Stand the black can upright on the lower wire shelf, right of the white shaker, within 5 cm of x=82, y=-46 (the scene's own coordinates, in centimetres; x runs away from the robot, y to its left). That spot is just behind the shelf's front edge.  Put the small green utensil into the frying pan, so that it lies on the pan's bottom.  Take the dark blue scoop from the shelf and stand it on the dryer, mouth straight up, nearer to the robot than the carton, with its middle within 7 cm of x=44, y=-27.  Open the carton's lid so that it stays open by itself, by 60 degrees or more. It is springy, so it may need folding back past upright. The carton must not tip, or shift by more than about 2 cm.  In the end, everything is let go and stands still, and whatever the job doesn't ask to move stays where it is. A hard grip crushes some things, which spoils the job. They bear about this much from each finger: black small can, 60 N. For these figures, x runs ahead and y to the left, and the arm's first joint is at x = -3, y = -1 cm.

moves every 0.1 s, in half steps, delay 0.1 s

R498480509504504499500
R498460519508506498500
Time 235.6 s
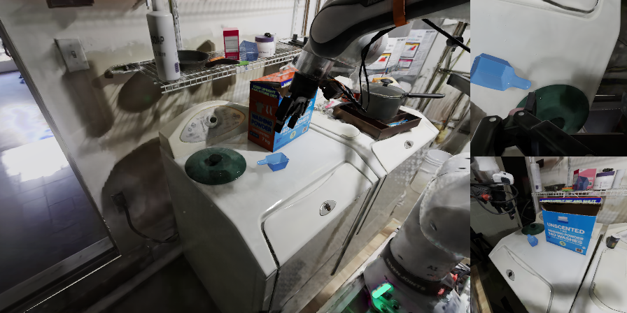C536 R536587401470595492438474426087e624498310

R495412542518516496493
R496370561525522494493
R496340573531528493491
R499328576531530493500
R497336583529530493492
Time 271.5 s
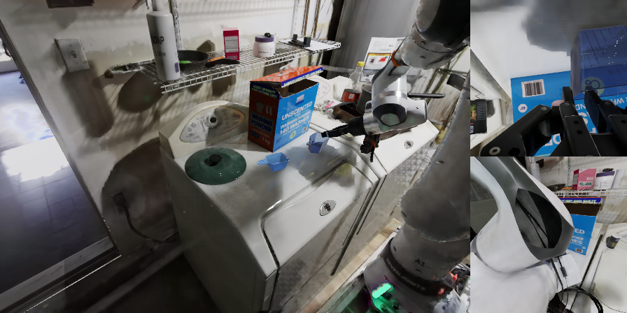C536 R597627466438556554428487431019e604503358

hold
hold
hold
R504488499
R507476496
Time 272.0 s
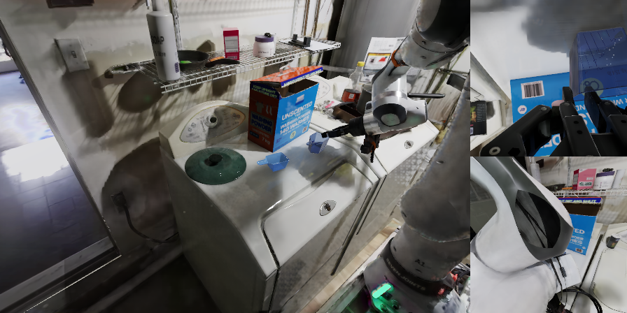C536 R597627465438557554428487431019e605502356

R517448494
R525426494
R548420538507498503512
R566424579511494502512
R582436623513492501520
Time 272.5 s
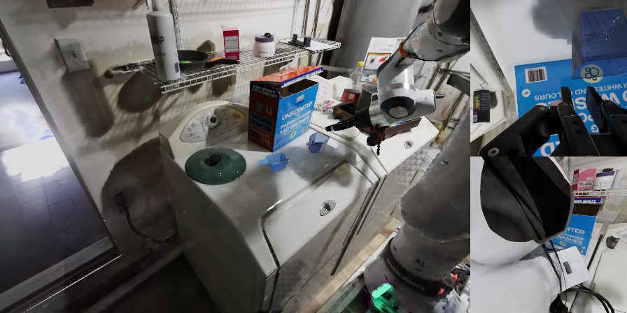C536 R603615468438556555429489431032e607501354

R588452650513488501511
R580478666510486500521
R567500673508484498511
R535526675505484497520
R508540675503484497510
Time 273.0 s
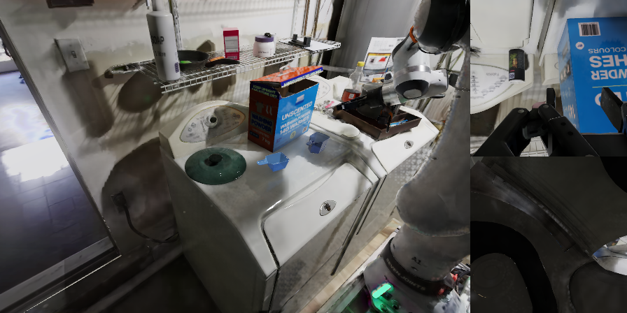C536 R618603492436551557431495427054e608508366

R471552675504486499518
R447560677504486501509
R431564672505488503517
R426566669505488505509
R434562651505490505512
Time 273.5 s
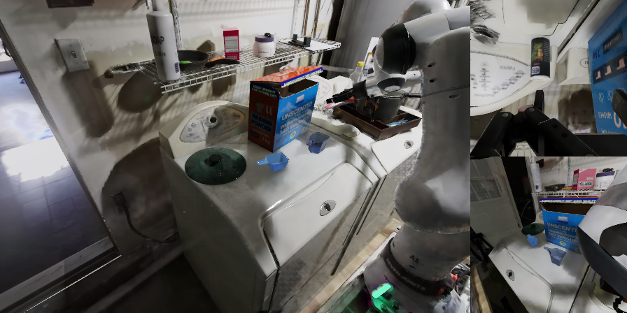C536 R611607519434551555435499424081e606524385

R445560634505490505505
R460552604505492503505
R470546581505494503500
R478538554503496505500
R482532537503498505500
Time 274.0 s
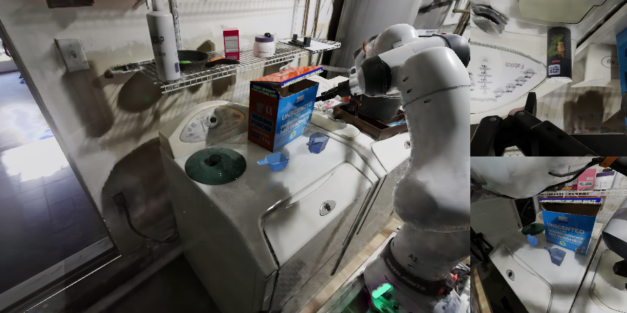C536 R606612535433551554438500422087e606538395

R483530524503498505500
R484528518501498506500
R483528514501498506500
R482530512501498506500
R484530510
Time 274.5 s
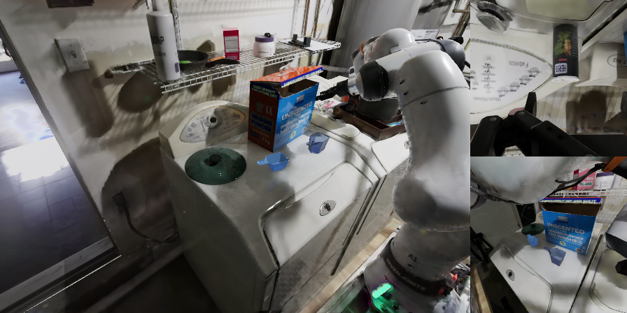C536 R605612537432550554437500422087e607542397

R489524507
R495512503
hold
R501490498
R501490496
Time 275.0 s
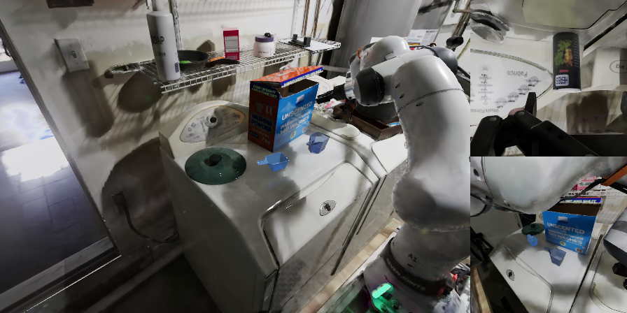C536 R604616539432549554437499422087e607545398

R499492494
R498496492
R496498493
R498500492
R499500494
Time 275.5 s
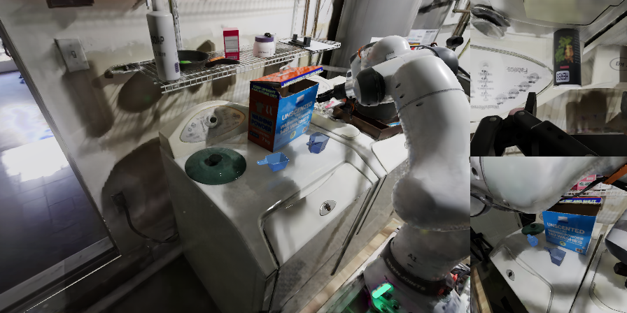C536 R604616539431548554438500421087e607545398

R499500494
R501500494
R501500494
R501500494
R499498494
R499498496
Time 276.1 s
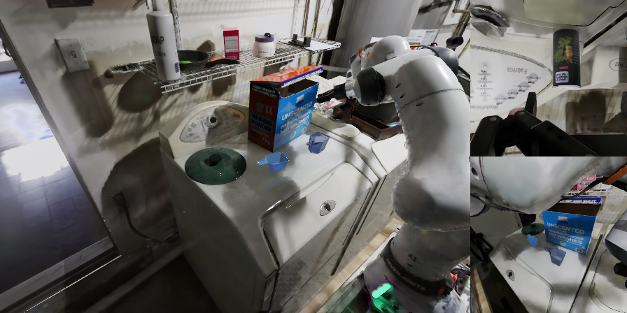C536 R604616539431549554438500421087e607545398

R497498497
hold
hold
hold
hold
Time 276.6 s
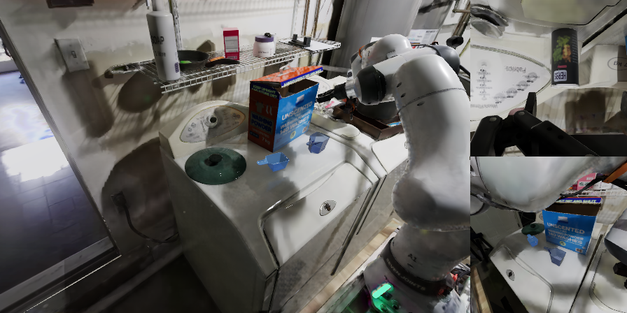C536 R603615538431548554438499421087e607544398

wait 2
R502500501
R494510510
R486518518
R463536537
R448556557
R441566571500502498492
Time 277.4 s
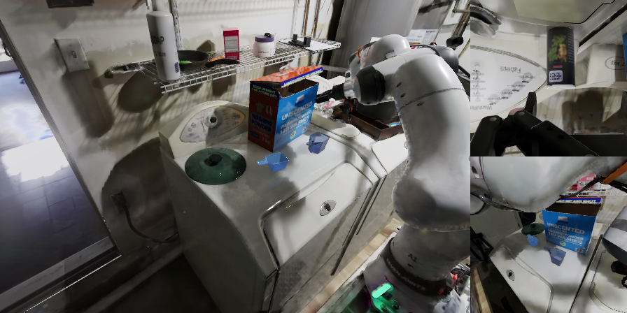C536 R599617539430548553439499420087e606547399

R440568576500502498492
R449560571498504500489
R460548567498504500494
R472534556498506500494
R482524547500506502500
